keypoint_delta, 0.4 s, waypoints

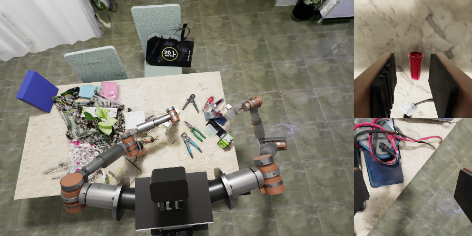R 372 1210 473, -4 96 28, 70 -17 69, 72. L -49 1323 420, 0 100 1, -57 1 -82, 26. Camera 1348, -1 94 33, 100 1 0

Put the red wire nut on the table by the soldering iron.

R500500500500500500500500500 L500509501503500502498500495
